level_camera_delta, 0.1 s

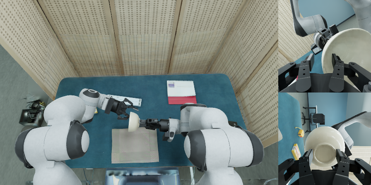R -4 952 339, -99 -6 8, 6 -100 0, 49. L -45 928 393, 94 18 -31, -35 47 -81, 39. Camera 1170, -2 87 50, 100 2 0

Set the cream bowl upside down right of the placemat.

R505504502500501499460 L493500502500499499541
